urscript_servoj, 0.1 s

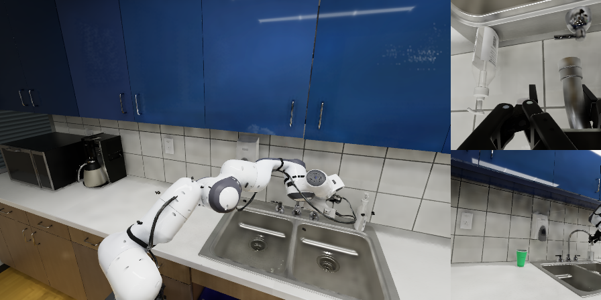R joints -25 54 -23 -61 66 151 -64, 742 -561 224, 73 -25 -64, 31 95 -2, 47. Camera -361 -432 824, 88 34 -32, 36 -93 0
servoj([-0.4317, 0.9443, -0.3987, -1.0705, 1.1500, 2.6285, -1.1161])
rq_move(117)

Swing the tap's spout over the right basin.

servoj([-0.4518, 0.9866, -0.3993, -1.0055, 1.1454, 2.5998, -1.0827])
rq_move(50)
